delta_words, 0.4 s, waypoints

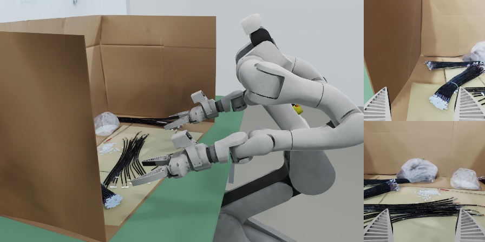R -61 554 1496, -92 36 12, 13 0 99, 119. L -138 542 990, -93 34 14, 15 -1 99, 119. Base. Camera 718, 0 34 94, 100 0 0

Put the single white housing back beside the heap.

R right 0 L right 0 B503513514
